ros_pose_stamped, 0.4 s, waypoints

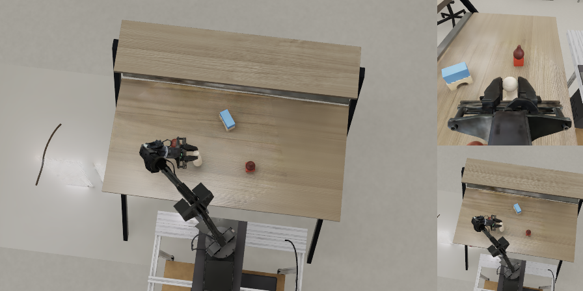R 268 102 150, 9 -89 -45, -100 -9 -2, 18. Camera -116 0 2019, 22 1 -98, 6 -100 0
pose: {position: {x: 0.2681, y: 0.1021, z: 0.1501}, orientation: {x: 0.625, y: -0.578, z: 0.392, w: 0.349}}
gripper: {position: 0.0184}

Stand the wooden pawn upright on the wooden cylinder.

pose: {position: {x: 0.2684, y: 0.1026, z: 0.1376}, orientation: {x: 0.625, y: -0.581, z: 0.392, w: 0.344}}
gripper: {position: 0.0045}
